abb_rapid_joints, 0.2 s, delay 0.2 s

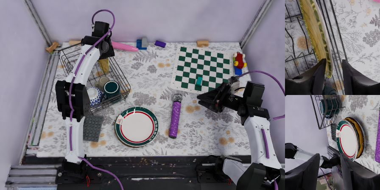R joints -15 61 43 -26 -59 45, 261 -210 220, 59 73 -35, -13 -35 -93, 36. L joints -11 127 123 -47 -7 -23, 547 205 158, 63 1 -77, 19 -97 15, 26. Camera -161 46 979, 50 -1 -87, -1 -100 1
T_ROB_R: MoveAbsJ [-15.2,60.9,43.5,-26.0,-58.7,44.7], vmax, fine, tool0;
T_ROB_R: g_MoveTo 35.7;
T_ROB_L: MoveAbsJ [-11.3,127.2,123.0,-47.3,-7.2,-22.9], vmax, fine, tool0;
T_ROB_L: g_MoveTo 25.7;

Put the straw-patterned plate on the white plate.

T_ROB_R: g_MoveTo 36.2;
T_ROB_L: MoveAbsJ [-11.2,127.6,123.6,-47.5,-7.5,-22.9], vmax, fine, tool0;
T_ROB_L: g_MoveTo 26.3;
